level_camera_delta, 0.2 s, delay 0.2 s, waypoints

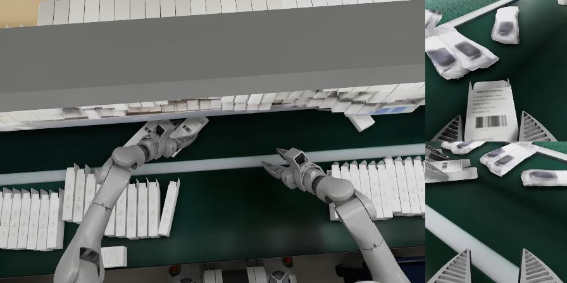R 182 1227 392, -44 71 55, 78 -1 63, 60. L -116 1289 522, 52 64 57, 73 0 -68, 70. Camera 1313, -1 94 35, 100 2 0

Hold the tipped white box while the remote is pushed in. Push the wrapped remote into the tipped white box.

R500500500500499500502 L498508504500497499498
